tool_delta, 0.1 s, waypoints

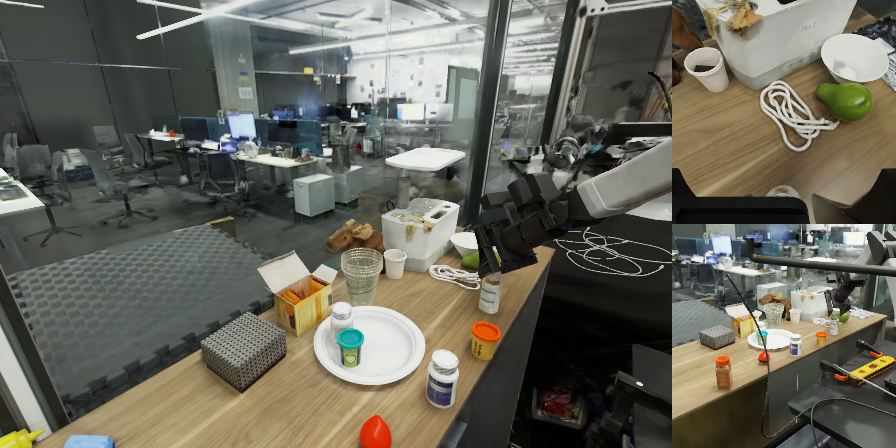R 343 375 639, -21 68 71, 96 0 29, 57. Camera 472, -1 36 93, 100 2 0

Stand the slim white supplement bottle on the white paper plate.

R497500501500499500501
